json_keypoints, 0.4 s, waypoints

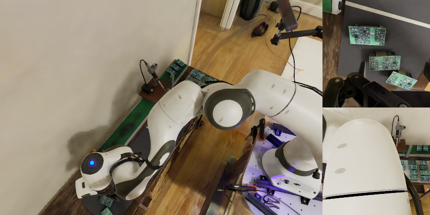R 561 473 74, -2 17 -99, -99 -16 -1, 88. Camera 311 430 993, 27 -43 -86, -85 -53 0
{"arm": {"points": [563.8, 453.0, 192.4, 614.5, 482.2, 74.5, 508.0, 464.4, 73.7]}}

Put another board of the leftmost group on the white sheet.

{"arm": {"points": [571.4, 474.6, 181.7, 619.5, 505.9, 63.3, 513.8, 483.7, 63.8]}}
